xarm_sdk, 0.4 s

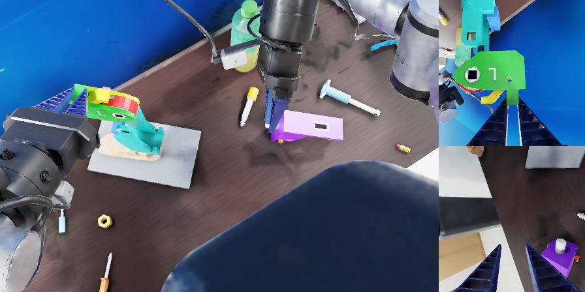R 315 -212 145, -52 53 -67, 63 -30 -72, 39. L 467 51 296, 62 -55 -56, 67 74 0, 16. Camera 136 6 878, 25 -15 -96, -52 -85 0
right.set_servo_cartesian([315.3, -212.3, 145.4, -133.2, -10.2, 53.9])
right.set_gripper_position(322)
left.set_servo_cartesian([467.4, 51.4, 296.2, 179.5, 56.2, 137.6])
left.set_gripper_position(131)

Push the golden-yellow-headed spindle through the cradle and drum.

right.set_servo_cartesian([333.9, -217.3, 130.4, -145.2, -8.7, 69.7])
right.set_gripper_position(315)
left.set_servo_cartesian([467.0, 51.3, 295.8, 179.4, 56.1, 137.5])
left.set_gripper_position(0)
